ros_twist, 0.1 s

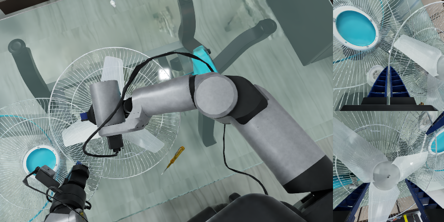R 501 2 158, 27 3 -96, 35 93 12, 102. L 437 183 68, 60 -27 -75, 28 -81 51, 6. Camera 187 -2 1084, 22 -15 -96, -57 -82 0

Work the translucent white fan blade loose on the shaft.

right_twist: {linear: {x: 0.002, y: -0.003, z: -0.019}, angular: {x: 0.00, y: 0.00, z: 0.00}}
right_gripper: {position: 0.102}
left_twist: {linear: {x: -0.005, y: -0.007, z: -0.013}, angular: {x: 0.01, y: 0.05, z: -0.01}}
left_gripper: {position: 0.000}
